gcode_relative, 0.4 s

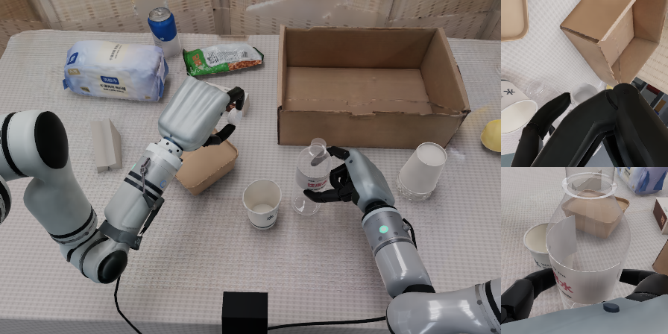R 378 -84 101, 22 91 -36, 97 -23 1, 55, tips -1 97 122, -13 140 143, -18 80 87, -32 84 75, -49 86 65. L 447 54 182, 34 -69 -64, 61 -36 70, 26, tips 16 95 117, 41 118 142, 31 82 79, 47 86 69, 60 82 58. Camera -11 -21 729, 55 6 -84, 6 -100 -4

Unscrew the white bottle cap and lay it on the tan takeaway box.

T1 G91 G1 X0.0 Y0.0 Z0.0 A0.0 B0.0 C0.0 S9.4
T2 G91 G1 X-1.5 Y16.6 Z-18.4 A15.0 B-7.6 C-2.2 S0.0
